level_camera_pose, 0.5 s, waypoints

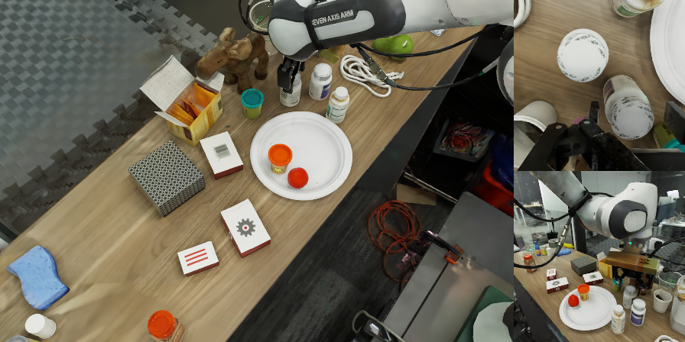R 81 819 670, 2 100 -2, -41 -1 -91, 62. Camera 898, 0 88 47, 100 0 0
R520705417502600498459499409062

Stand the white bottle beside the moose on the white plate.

R520705418500600500459500409061
